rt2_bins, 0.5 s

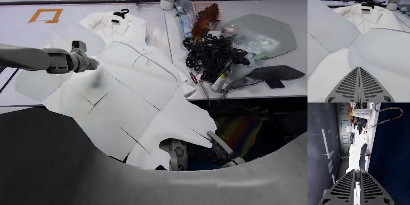R 35 -211 121, 89 43 -15, -14 -6 -99, 13. L 475 375 114, 71 1 -70, 1 -100 0, 0. Base. Head 0 60. Camera -110 26 653, 50 1 -87, 0 -100 -1

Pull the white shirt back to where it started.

0 128 128 128 128 128 128 243 127 129 127 128 130 128 255 128 128 128 128 128
